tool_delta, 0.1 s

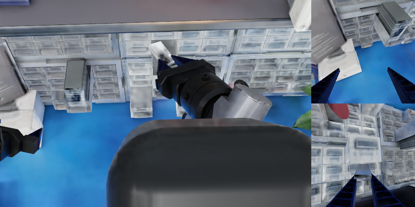R 26 653 546, -34 48 81, -93 -2 -38, 29. L -316 762 443, 19 61 77, 97 -2 -23, 103. Camera 944, 0 83 55, 100 0 0

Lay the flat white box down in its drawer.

R502494500501501501490
